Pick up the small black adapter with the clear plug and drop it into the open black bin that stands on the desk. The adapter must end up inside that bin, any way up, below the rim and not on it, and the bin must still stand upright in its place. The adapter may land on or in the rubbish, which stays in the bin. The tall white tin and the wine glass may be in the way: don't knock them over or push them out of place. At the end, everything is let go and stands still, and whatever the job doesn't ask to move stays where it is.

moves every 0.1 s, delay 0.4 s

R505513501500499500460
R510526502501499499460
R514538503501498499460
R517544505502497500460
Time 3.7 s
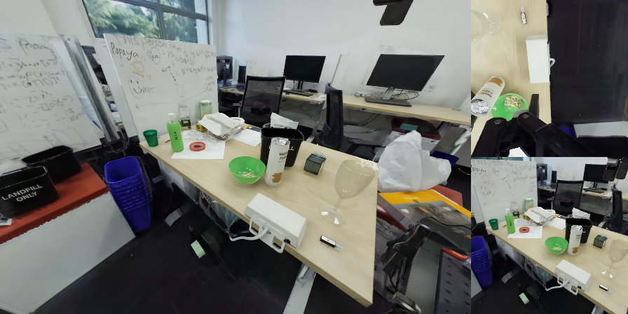C533 R539497303496600500433498425089e648429244

R519544506502496500465
R520543506503496501475
R522542507503496501485
R522542507504496501495
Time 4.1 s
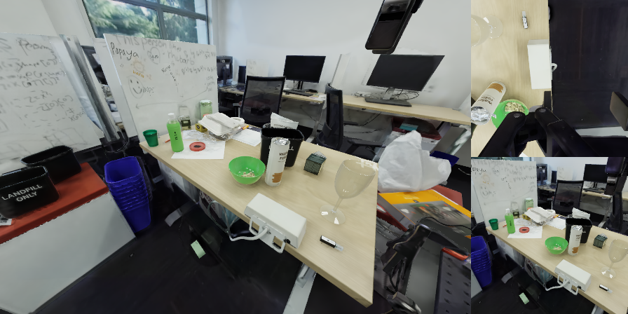C533 R541504303498600499433499425060e648429244

R523543508504496501500
R523543508504496500500
R523543508504496500500
R522542509503496500500
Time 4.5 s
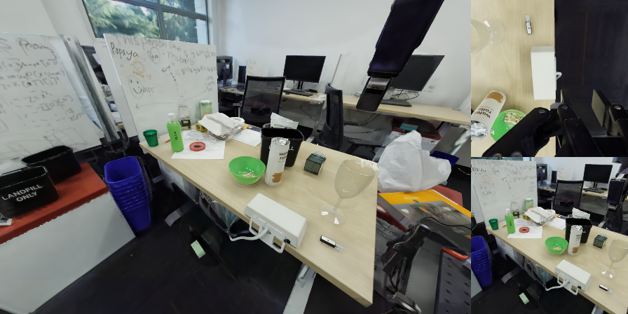C533 R546518303500600500435500424030e648429243

R521543510503496500500
R521543510503496500500
R520544511503496500500
R519546511503496500500
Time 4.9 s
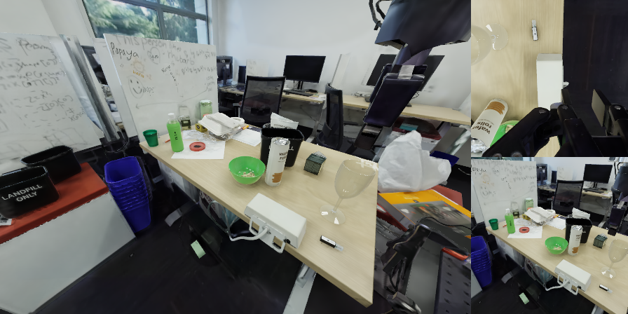C533 R552532304501600501437501423030e649429243

R519546511502495500500
R518547511502495499500
R518547511502496499500
R517547511502496499500
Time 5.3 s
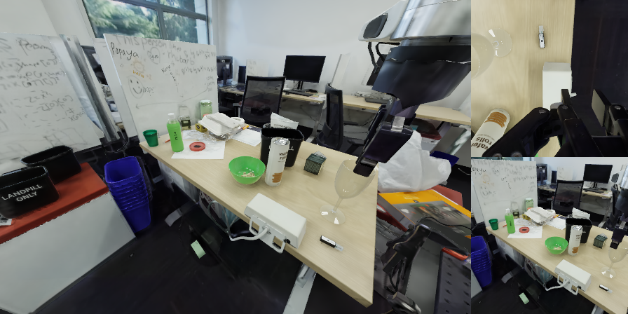C533 R558545305502600503438503422030e648429244

R516548510502496499500
R515549510502496499500
R514549510502496499500
R512549509501496499500
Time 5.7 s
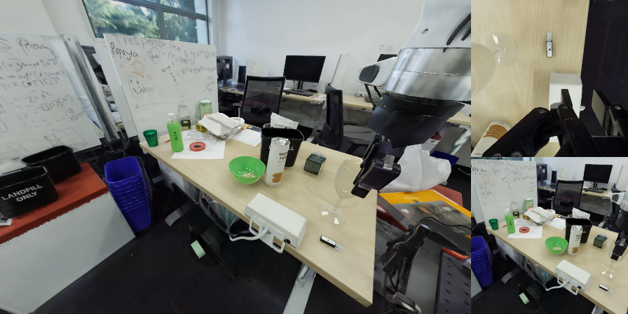C533 R563558306503600504440505420030e644428247

R509546508501497499500
R506542506
R503536505501499500500
R501526503
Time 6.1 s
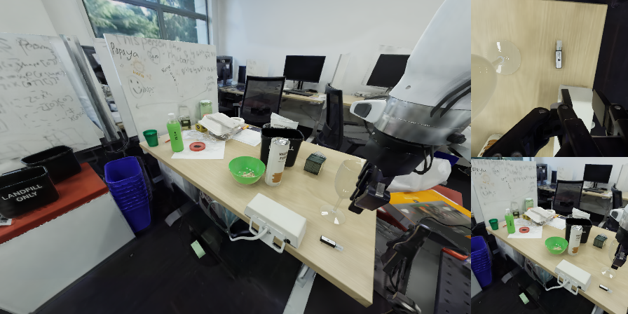C533 R568572308504600506443507418030e636428254

R499521502
R498517503
R497515503
R497514504
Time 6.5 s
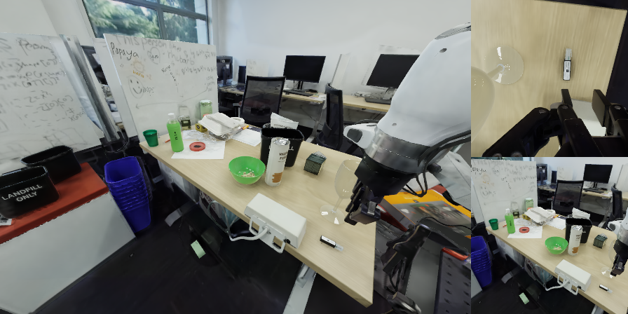C533 R572583309505600507446509417030e628429264

R497513505
R496513506
R497512506
R497511506
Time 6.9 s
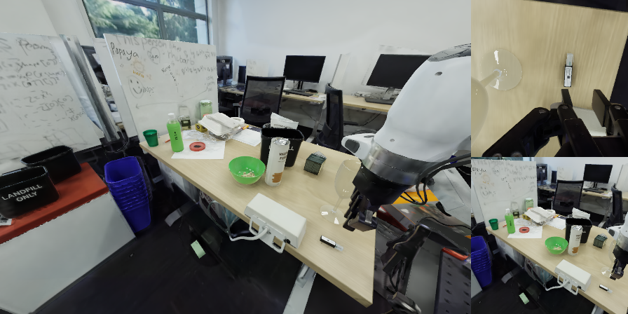C533 R573588309506600507446509416030e624430269

R496508506
R496506505
R495503505
R496502505
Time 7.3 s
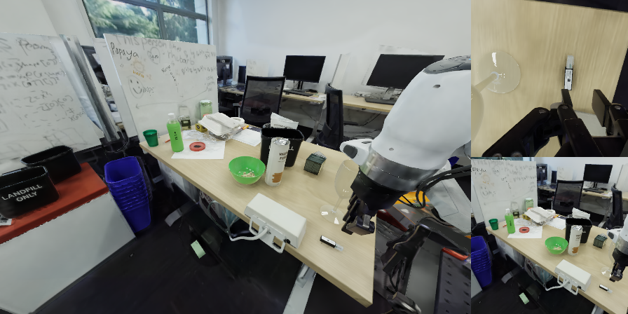C533 R573591309506600508446509416030e622431273

R496502505
R496502505
R497502504
R498502502
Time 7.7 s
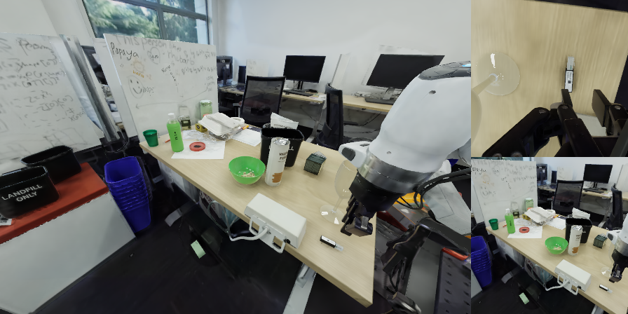C533 R573592309506600507446509416030e621432275

R498501501
hold
hold
hold
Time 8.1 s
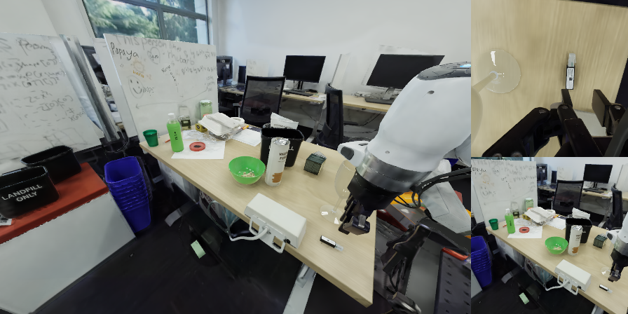C533 R572593310505600507445509417030e620432276

hold
hold
R501511500
R501523501
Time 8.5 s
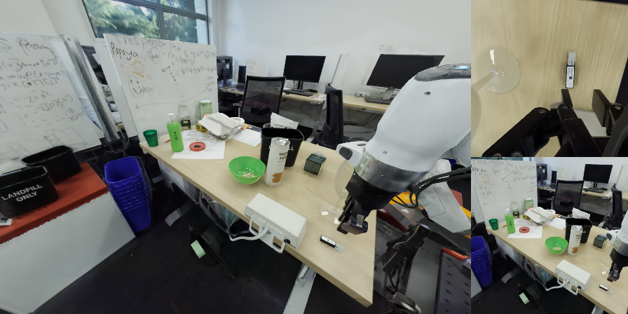C533 R572593310504600507445509417030e619432277

R501536501
R500542501
R498536501
R497533502
R496529503
R496525503
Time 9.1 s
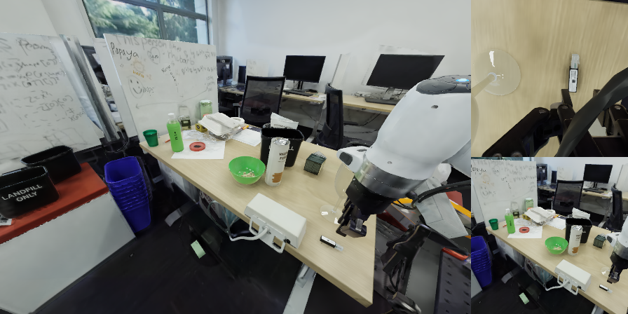C533 R573598311504600509445509417030e616435281

R496518503
R496515502
R496512503
R497511503
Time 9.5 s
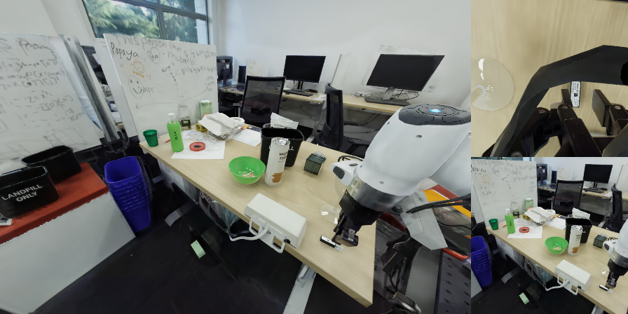C533 R573607311504600507445508417030e606441288

R497511502
R497509502
R497509501
R497509501
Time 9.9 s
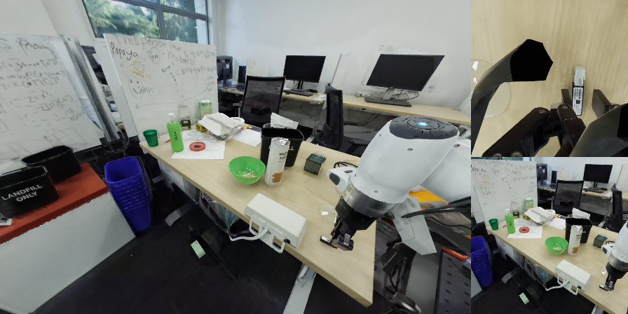C533 R573611311505600507445508417030e600445289

R497507501
R496505501
R496504502
R496502502
